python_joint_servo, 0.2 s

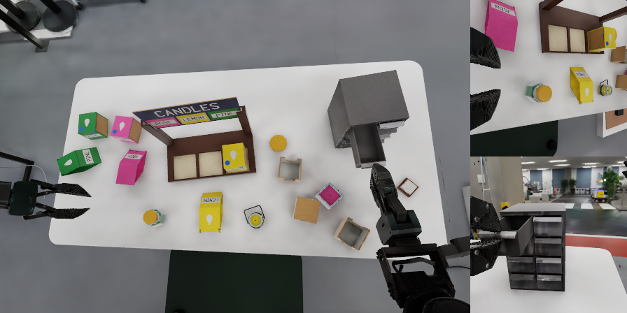R joints -23 -102 69 -126 -178 -20 32, 444 -419 183, 93 13 -34, -34 -5 -94, 9. L joints 61 89 43 -105 35 -2 -61, 348 317 157, 2 -64 -77, -100 -4 0, 29. Camera 305 -201 861, 24 16 -96, 4 -99 -15
right.servo_j([-0.398, -1.776, 1.208, -2.194, -3.107, -0.358, 0.557])
right.gripper.move(0.009)
left.servo_j([1.068, 1.548, 0.746, -1.835, 0.616, -0.033, -1.071])
left.gripper.move(0.029)

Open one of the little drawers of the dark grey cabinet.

right.servo_j([-0.397, -1.788, 1.220, -2.203, -3.108, -0.352, 0.570])
right.gripper.move(0.000)
left.gripper.move(0.030)
